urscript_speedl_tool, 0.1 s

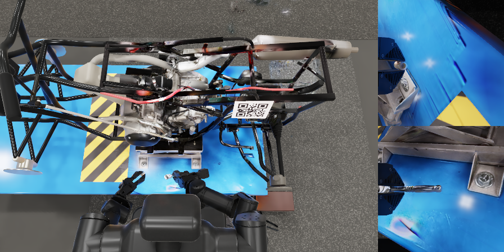R -74 1541 239, -38 88 27, 20 37 -91, 10. L -274 1579 250, 39 72 57, -68 -18 71, 14. Camera 1626, 0 94 33, 100 0 0

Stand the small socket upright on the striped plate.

speedl(in_tool([0.000, 0.000, 0.000, 0.00, 0.00, 0.00]), a=5) # right
rq_move(255) # right
speedl(in_tool([0.041, 0.067, -0.044, -0.31, 0.36, 1.26]), a=5) # left
rq_move(255) # left
